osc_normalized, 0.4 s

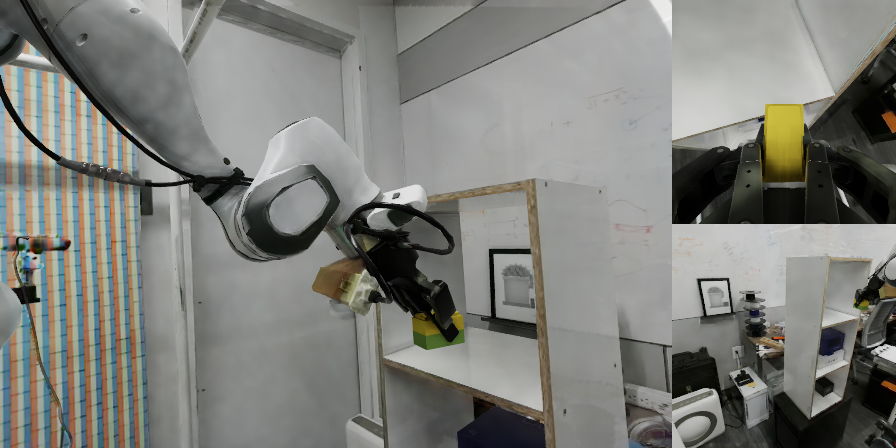R 545 -140 100, 56 -15 -81, -26 -97 1, 32. Camera 141 -457 240, 59 81 4, 81 -58 -6

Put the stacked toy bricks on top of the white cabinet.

[-0.025, -0.001, 0.595, 0.000, 0.000, 0.000, 1.00]
